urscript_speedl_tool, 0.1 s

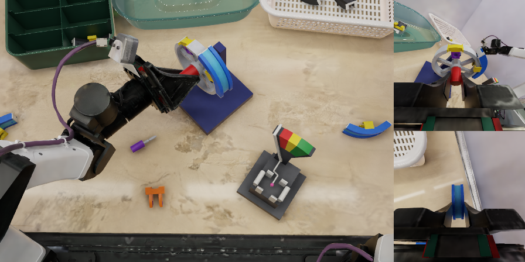R 491 770 393, 32 76 56, 94 -18 -30, 30. L -22 688 354, 75 -2 66, 52 -61 -60, 24. Camera 848, -1 94 33, 100 1 0

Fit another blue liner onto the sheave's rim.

speedl(in_tool([0.035, -0.069, -0.085, 0.17, 0.01, -0.20]), a=5) # right
rq_move(207) # right
speedl(in_tool([0.014, 0.004, 0.000, -0.02, 0.01, 0.40]), a=5) # left
rq_move(228) # left
